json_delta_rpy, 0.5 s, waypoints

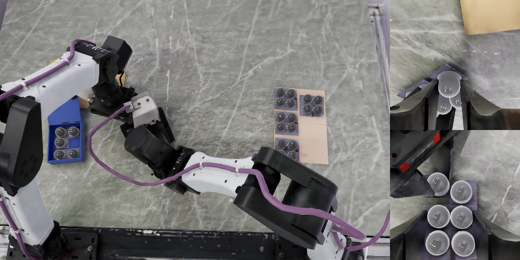R 292 116 31, 75 41 -51, 48 -88 1, 50. L 323 155 26, -6 -1 -100, 97 -25 -5, 23. Camera 15 -10 833, 33 0 -94, 3 -100 1

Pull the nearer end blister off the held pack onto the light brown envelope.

{"right": {"rotation": {"roll": 0.0, "pitch": -0.1, "yaw": 0.0}, "grip": 0.52}, "left": {"position": {"x": 39.4, "y": 28.9, "z": 56.9}, "rotation": {"roll": 1.9, "pitch": -3.8, "yaw": -27.8}, "grip": 0.19}}
